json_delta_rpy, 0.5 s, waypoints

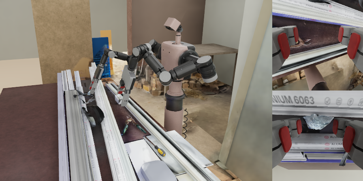R 594 -571 44, 40 -5 -91, 11 99 -1, 85. L 479 75 193, 13 -41 -90, -6 -91 40, 106. Camera 946 1678 866, -32 -88 -34, -94 34 0

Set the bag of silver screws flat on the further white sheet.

{"right": {"position": {"x": 0.0, "y": -1.0, "z": 2.0}, "rotation": {"roll": 0.8, "pitch": 6.0, "yaw": -0.3}}, "left": {"position": {"x": 0.2, "y": 2.6, "z": -1.0}, "rotation": {"roll": 0.1, "pitch": 0.1, "yaw": 0.1}}}
